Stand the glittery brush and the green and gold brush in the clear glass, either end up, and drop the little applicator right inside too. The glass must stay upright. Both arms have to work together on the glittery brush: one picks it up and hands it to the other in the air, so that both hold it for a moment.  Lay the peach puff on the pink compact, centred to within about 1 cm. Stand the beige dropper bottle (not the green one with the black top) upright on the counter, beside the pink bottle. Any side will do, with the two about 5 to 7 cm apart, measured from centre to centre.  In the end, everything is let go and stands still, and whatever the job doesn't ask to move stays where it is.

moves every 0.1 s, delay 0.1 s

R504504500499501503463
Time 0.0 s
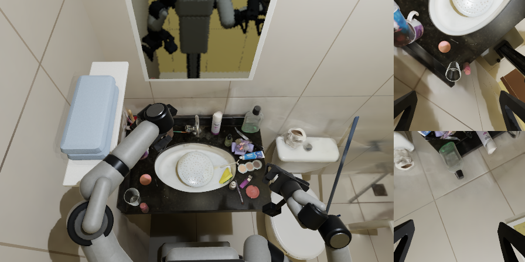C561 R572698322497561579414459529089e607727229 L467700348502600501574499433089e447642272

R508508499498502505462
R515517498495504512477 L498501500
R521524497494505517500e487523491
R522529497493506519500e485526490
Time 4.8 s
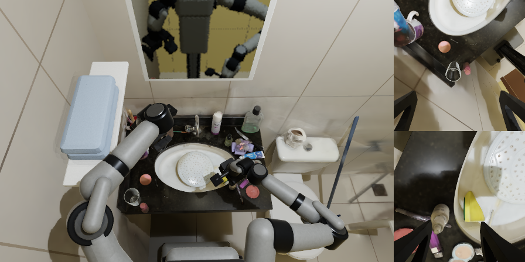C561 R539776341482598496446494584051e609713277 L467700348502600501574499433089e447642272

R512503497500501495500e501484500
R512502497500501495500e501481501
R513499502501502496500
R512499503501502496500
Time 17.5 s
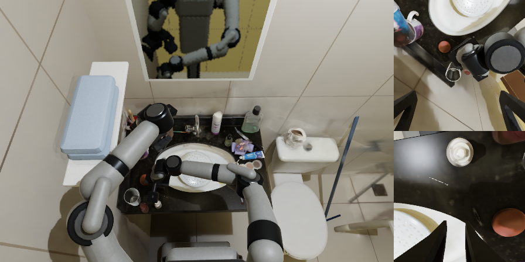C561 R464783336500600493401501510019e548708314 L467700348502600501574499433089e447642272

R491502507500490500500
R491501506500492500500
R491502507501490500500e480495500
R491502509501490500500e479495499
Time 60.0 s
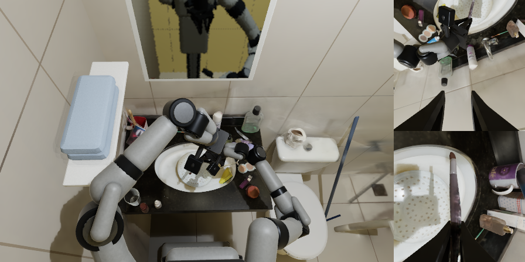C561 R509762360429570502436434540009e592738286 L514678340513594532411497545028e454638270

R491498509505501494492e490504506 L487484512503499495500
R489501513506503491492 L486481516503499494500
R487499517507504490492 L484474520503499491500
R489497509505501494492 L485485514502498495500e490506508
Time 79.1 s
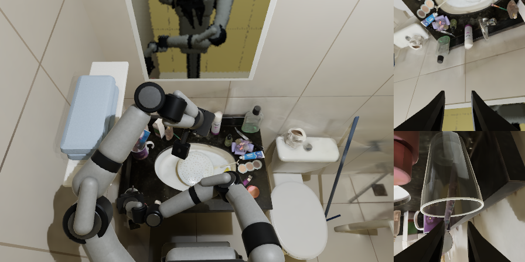C561 R434771323473575560405487473024e533705311 L507665348523589540410504543028e447641274

R513470495498501504500
R523484504494501509500
R530496514491502514500
R535507521489504516500
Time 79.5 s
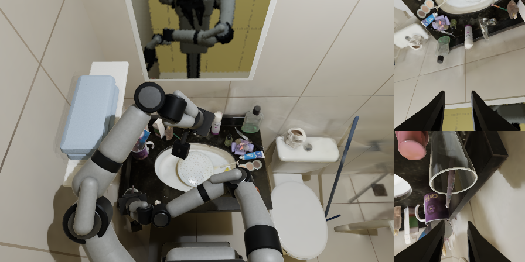C561 R439762320464575556407476473024e543702312 L507665348523589540410504543028e447641274

R534509521489505516500
R529506517489504517500
R528507517488504517500e548521485
R528509518488505517500e545522482
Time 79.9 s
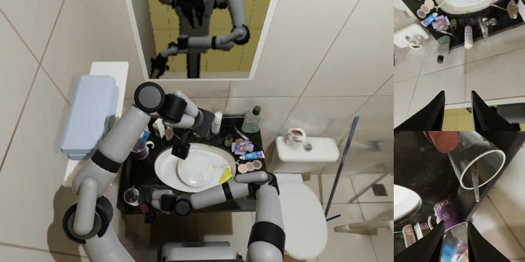C561 R451764327450573546414452482024e563707310 L507665348523589540410504543028e447641274

R528511516488505516500
R526511514488505516500
R524508515489505516500
R523509514489506516500
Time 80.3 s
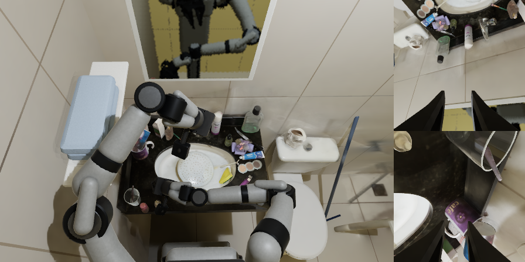C561 R460768334436567538427432497024e578714304 L507665348523589540410504543028e447641274

R522509514488506515500
R521509515488507515500
R521509517488508514500e515518483
R519510514488508514500
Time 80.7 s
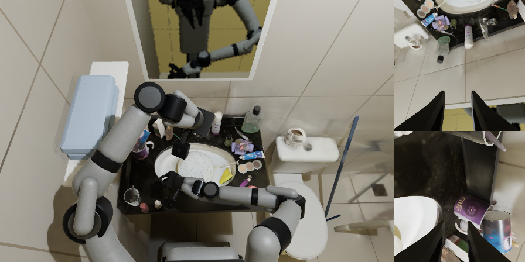C561 R468771340425558533444419515024e586720298 L507665348523589540410504543028e447641274

R517510513488508514500
R516510513487508514500
R515507515488509514500
R514506515488510513500
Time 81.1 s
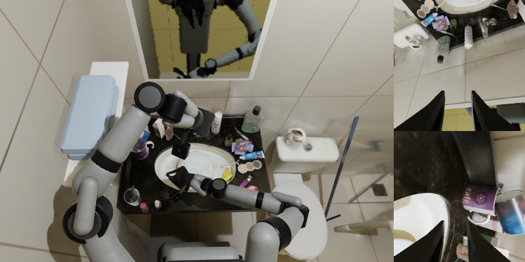C561 R474774345419549532463414535024e589726293 L507665348523589540410504543028e447641274

R512507513488510512500
R511506515488510512500
R511506515488511512500
R510506516488511512500e498519489
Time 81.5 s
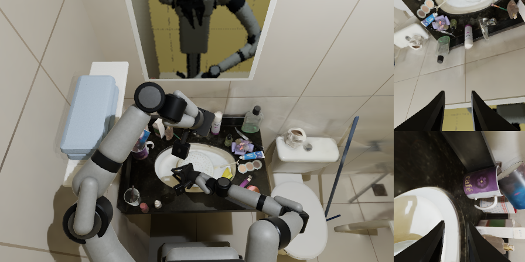C561 R478777351417542536483418554024e590732289 L507665348523589540410504543028e447641274

R508505516488511512500e497519490
R507507517487511511500
R505505516487512511500
R505503520488513511500
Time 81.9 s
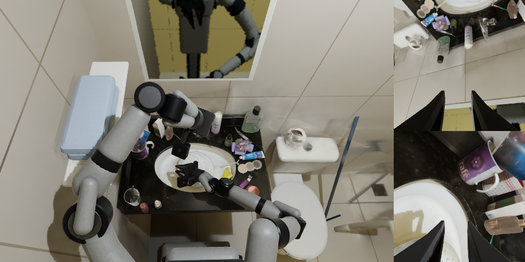C561 R481781356417537541501427568024e589737286 L507665348523589540410504543028e447641274

R506504521488513511500
R506506522487513510500
R505505522487513509500
R504504523487513509500
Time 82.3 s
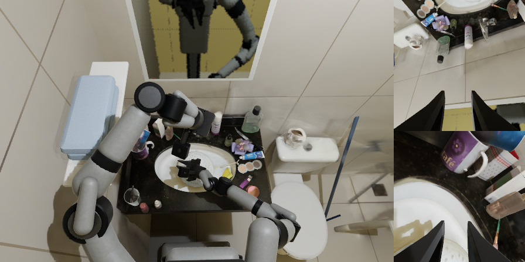C561 R483783364420534549525444579024e585744285 L507665348523589540410504543028e447641274

R503504524488514509500e484518496
R503505525488514509500e481518497
R501506523487513509500
R501506524486513508500
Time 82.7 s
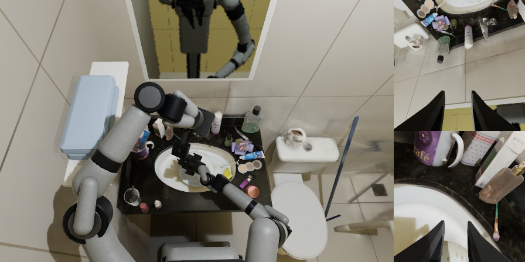C561 R484785373425534557543460581024e580749284 L507665348523589540410504543028e447641274

R502503527487514508500
R501502527489513508500
R500503523490511507500
R501503519491510505500
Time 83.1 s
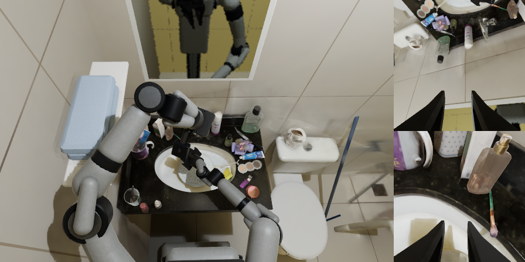C561 R484788383432539563561482577024e571753286 L507665348523589540410504543028e447641274

R501501516493508504500
R501500513495506503500
R502500511496505503500
R502500511497505502500
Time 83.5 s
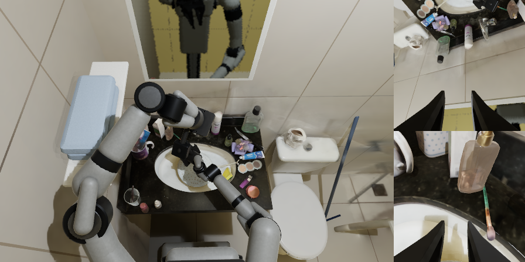C561 R483789388436542565568492573024e565754288 L507665348523589540410504543028e447641274

R502499511497505502500
R502500510496505502500
R503499511496505502500
R503499508498503502500
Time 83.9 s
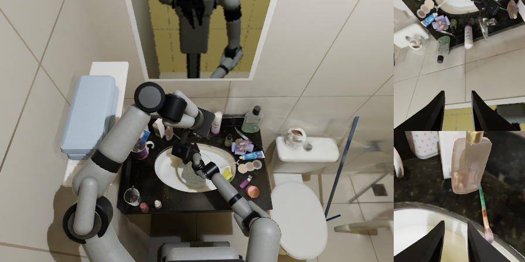C561 R483790391438544566572498569024e562754289 L507665348523589540410504543028e447641274

R503498505e496502499
R503497504
R502498502
hold
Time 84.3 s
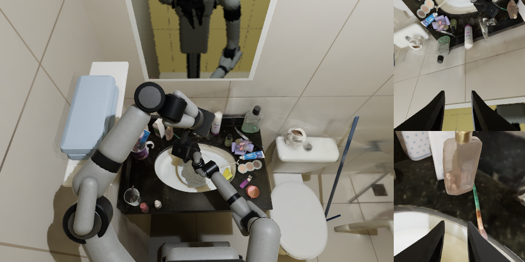C561 R484790392440544567574499567024e560754289 L507665348523589540410504543028e447641274

R500497501
R501498501
R501499501
hold
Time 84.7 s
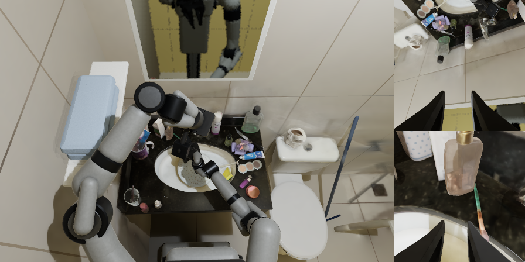C561 R483790392439544567574499567024e560755289 L507665348523589540410504543028e447641274

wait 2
R501500504
R501502508501500499500
R501506516502500497500
R501505520503500497500
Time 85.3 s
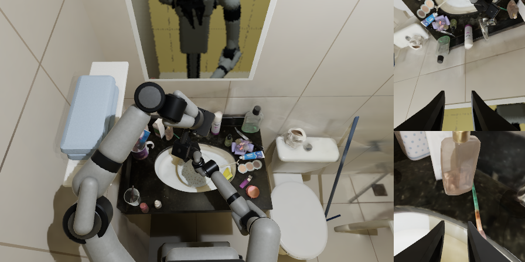C561 R484791393440544566574500567024e559754290 L507665348523589540410504543028e447641274

R501501519503500498500
R499498512
R499501509
R500504508
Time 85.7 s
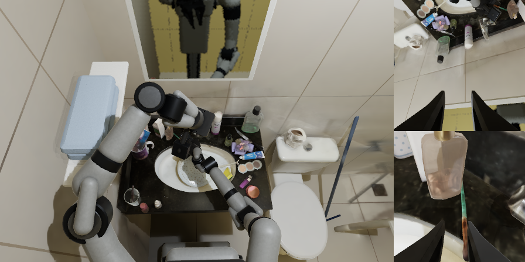C561 R484793400441545567574496567024e556752294 L507665348523589540410504543028e447641274

R501505507
R500503507
R499502506502499500500
R500502505
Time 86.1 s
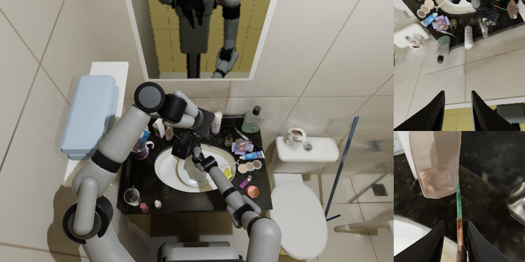C561 R485796402441545567574496567024e554751295 L507665348523589540410504543028e447641274

R500503504
R500503503
R500500502501500500476
R499498502501500500476
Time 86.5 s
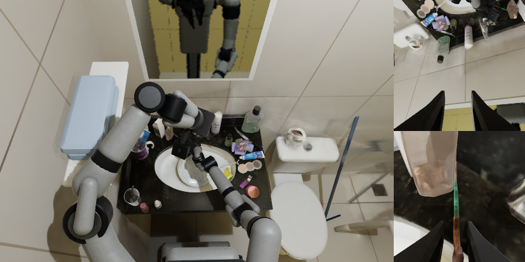C561 R485798403441544567574495568018e552750296 L507665348523589540410504543028e447641274

R500498502501500500489
R500498502501500500493
R501498502501501499493
R501498503501501499493
R500498502
R500498502
R501498502
R501498502
R500498502
R501498502
R500498502
R501498502
R501498502
R502497501502501498493
R504496499503502497493
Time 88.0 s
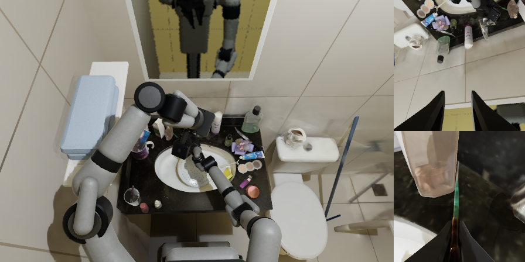C561 R484798403440544567573495568008e552750296 L507665348523589540410504543028e447641274

R509493495504504493493
R512492491505505491493
R516494488505505489493
R517497485504505488493
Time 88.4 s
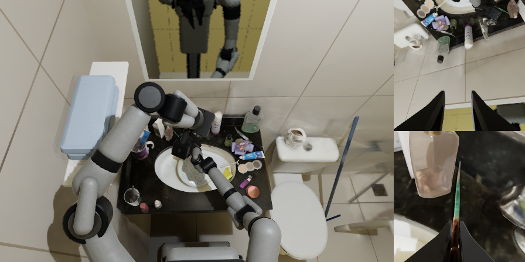C561 R487793401448545573576485564007e556751294 L507665348523589540410504543028e447641274

R517499480503503488493
R517499477502503488493
R519497475501502486493
R519496472501500485493e519506483
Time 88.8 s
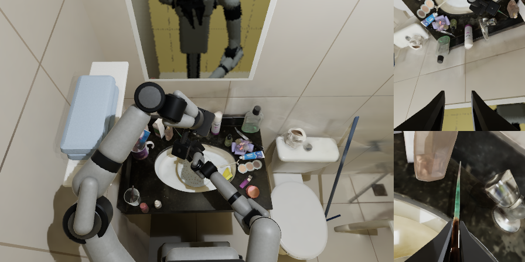C561 R492790395458548577575471559007e562752291 L507665348523589540410504543028e447641274

R514492471502495486493e522503483
R506492467502491487493
R501495469502487486493
R499490476504486485493
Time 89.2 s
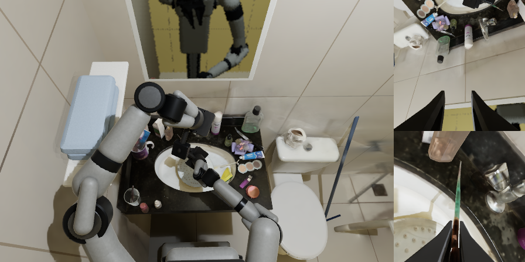C561 R497786383463552577563453562007e572752286 L507665348523589540410504543028e447641274

R499487481505487485493e520482504
R496487481505487485493e517482505
R493489480504486486493
R494489481504486486493
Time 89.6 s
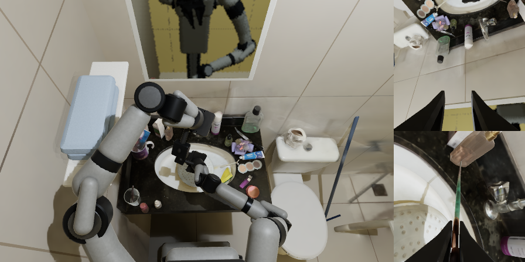C561 R495780374460554574540438567007e580744288 L507665348523589540410504543028e447641274

R495486484504486486493
R494486484504486485493
R493486485504486486493
R492485485504486486493
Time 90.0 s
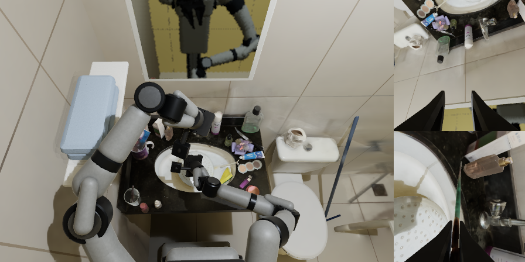C561 R491775367456558569513428568007e584733293 L507665348523589540410504543028e447641274

R491484485504486486493
R490483485504485487493
R490483487504485487493
R489483487503484487493
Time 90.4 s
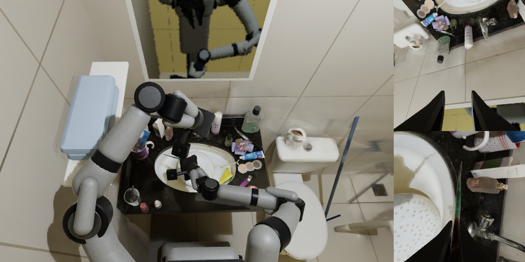C561 R488769362454561564490424565007e585722298 L507665348523589540410504543028e447641274

R486482485503484488493
R485480486503484488493
R484481485502483488493
R482480486503483488493e495474506
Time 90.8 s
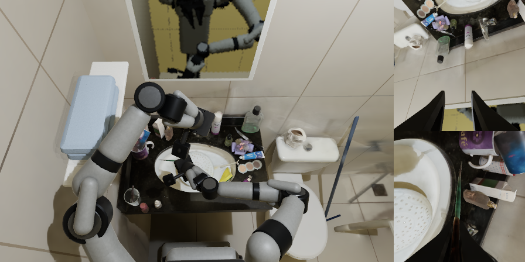C561 R483761356452567557461426555007e584708302 L507665348523589540410504543028e447641274

R480480485503483488493e493476506
R480483483501483488493
R481482484501483488493
R481482486502483488493
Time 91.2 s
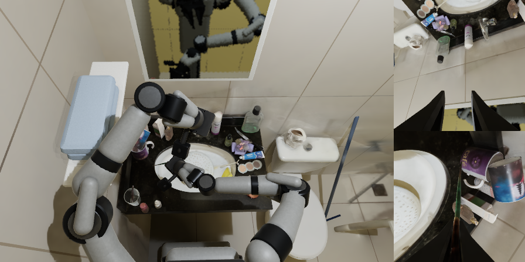C561 R475753351451573548438432540007e581698304 L507665348523589540410504543028e447641274

R481483487502483488493
R480483489502484488493
R479482489503484489493
R479485487502483489493
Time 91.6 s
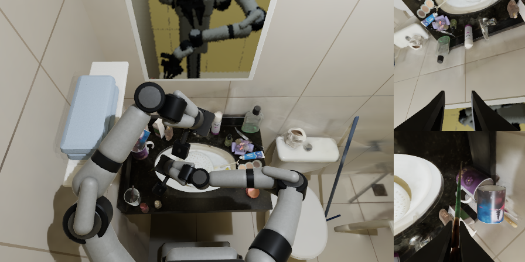C561 R467746345453579540421443521007e576689306 L507665348523589540410504543028e447641274

R479487487502483488493
R479488488503484488493e479493508
R478490485503484489493e478495508
R477492484503484489493
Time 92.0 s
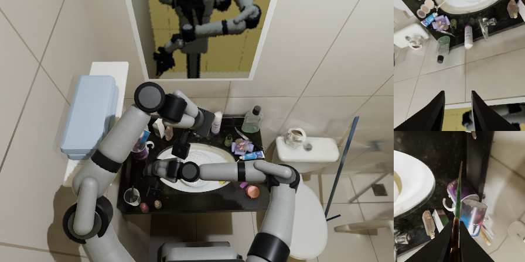C561 R458740340458585533410455499007e568683309 L507665348523589540410504543028e447641274

R478496485504484488493
R477495485505484489493
R479500483505484489493
R483501486504487491493
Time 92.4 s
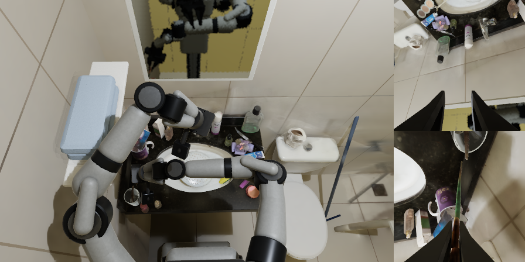C561 R450739333464589529407470477007e558681311 L507665348523589540410504543028e447641274

R486502489504490493493
R490503492503492494493
R493504493503494495493e488504502
R495505495502495495493e491505502
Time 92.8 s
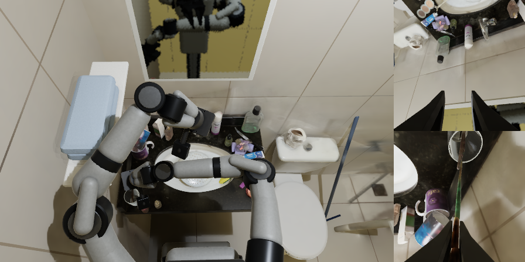C561 R444739329467590529409478464007e550679311 L507665348523589540410504543028e447641274

R495504494501495496493
R496504496502496497493
R497503496502496497493
R497505496502496496493
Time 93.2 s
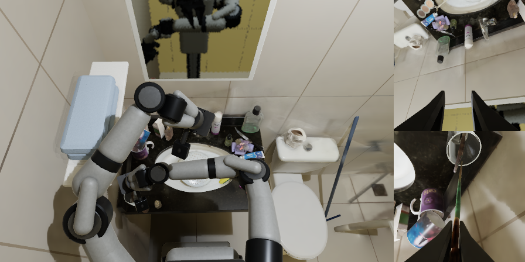C561 R442740327469590530411484457007e546680311 L507665348523589540410504543028e447641274

R499504497501498497493
R501503499
R503503500
R503503501
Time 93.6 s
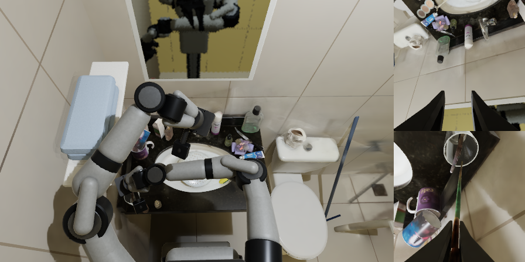C561 R440740326470590530412485455007e545679311 L507665348523589540410504543028e447641274

R503503500
R503503500
R502503500
R502503500
R501502500
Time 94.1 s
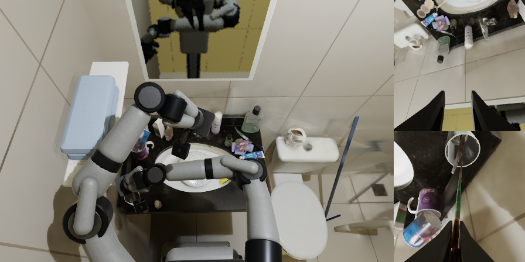C561 R441741326470591530412486455007e545680311 L507665348523589540410504543028e447641274

hold
hold
R501505500500499498493
R502510500501499496493
R501521499501499496493
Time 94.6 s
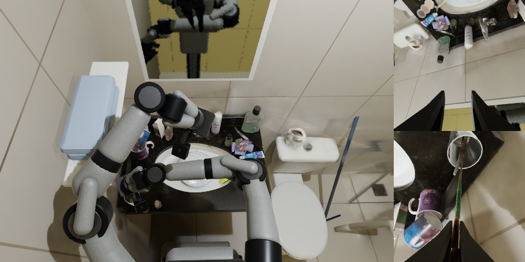C561 R441742326472591530412488454007e544680311 L507665348523589540410504543028e447641274

R499529497501499496493
R497532496
R495528495
R494517496e498517503
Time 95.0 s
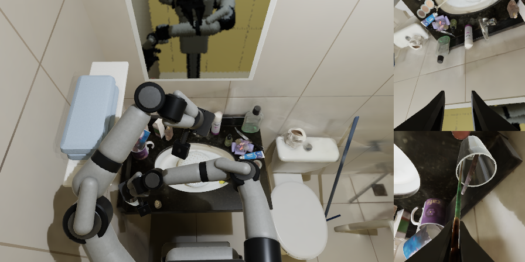C561 R443754325478592532412495453007e541683312 L507665348523589540410504543028e447641274

R494514497e499516503
R495514498
R496514499
R497511499
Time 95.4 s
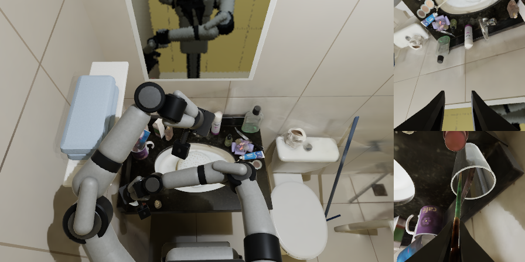C561 R442761324478592532412495453007e540688312 L507665348523589540410504543028e447641274

R496507499
R496506499
R496505499
R496506499
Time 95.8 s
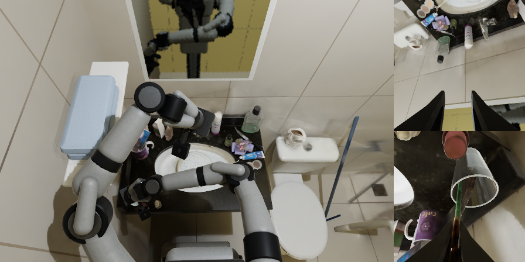C561 R441764324478592532412495453007e539690313 L507665348523589540410504543028e447641274

R496506499
R496505499
R496503499500501502518
R496500500500501502518
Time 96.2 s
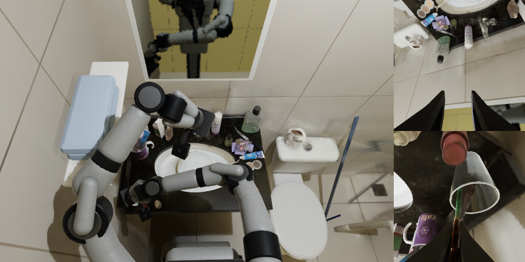C561 R441767324478592532412495453008e538691313 L507665348523589540410504543028e447641274

R497499500500500502515
R497499501
R497499500
R498499500
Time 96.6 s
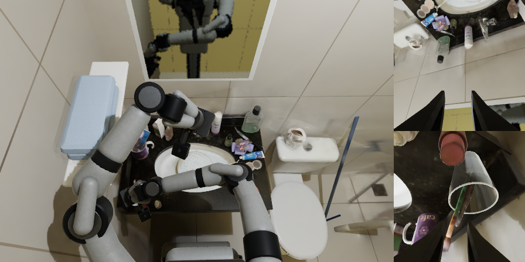C561 R441767323478592532412495453024e538692312 L507665348523589540410504543028e447641274

hold
hold
hold
hold
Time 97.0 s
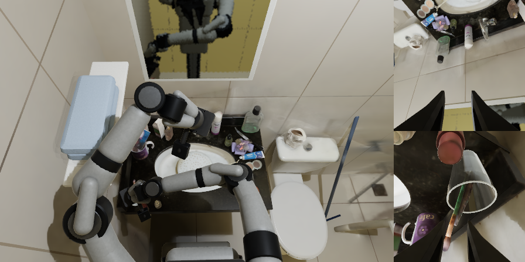C561 R440767323477592532412494453024e538691313 L507665348523589540410504543028e447641274

R501495499
R502489498
R508477496
R514466497
R523466499
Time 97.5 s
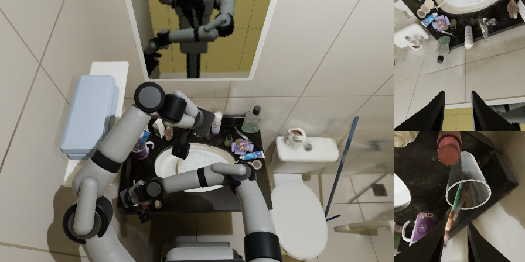C561 R442761321475592531412492452024e541689312 L507665348523589540410504543028e447641274

R530472501
R528483503e528494498
R520489504e520499499
R513495502
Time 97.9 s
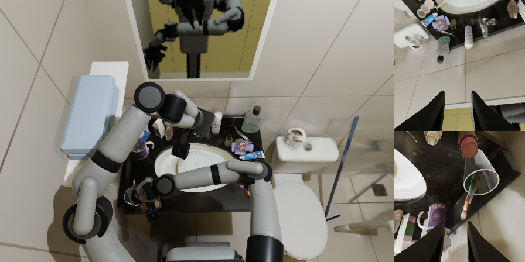C561 R451752321476592531412492453024e551684312 L507665348523589540410504543028e447641274

R510495500
R509494501
R509494501
R509494501
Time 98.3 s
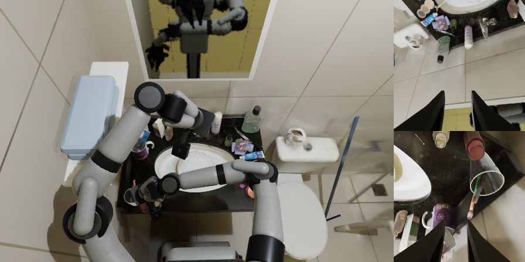C561 R454751321475592531412492453024e555684312 L507665348523589540410504543028e447641274

R508494501
R506495500
R503496500
R502497500
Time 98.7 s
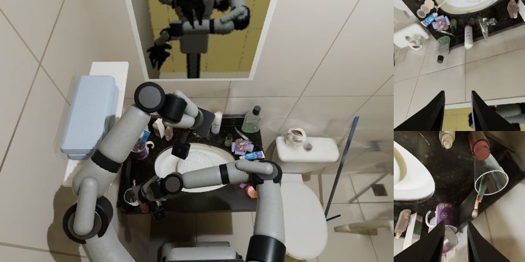C561 R456750321476592531412492454024e557683311 L507665348523589540410504543028e447641274

R501497500
R501497500
hold
hold
